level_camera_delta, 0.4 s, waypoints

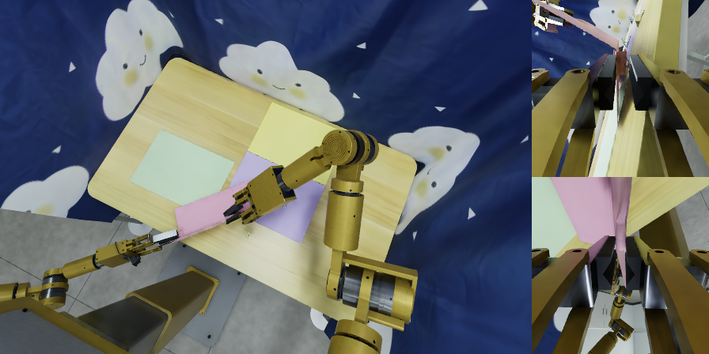R -91 733 73, -60 76 -25, 35 -3 -94, 9. L -285 870 26, 95 -1 32, 11 96 -27, 13. Camera 893, 1 97 24, 100 -1 0

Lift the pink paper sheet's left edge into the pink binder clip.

R500500500500500500495 L500495503501500500513
